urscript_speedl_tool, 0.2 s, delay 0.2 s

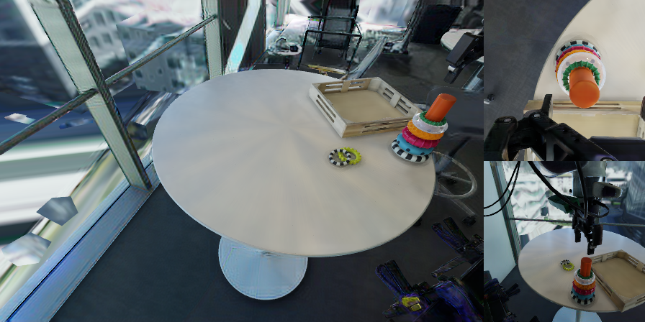R 526 257 517, 2 100 0, -98 1 -19, 88. Camera 502, 1 72 70, 100 -1 0

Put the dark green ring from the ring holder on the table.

speedl(in_tool([0.000, -0.003, 0.006, 0.00, 0.00, 0.00]), a=5)
rq_move(1)
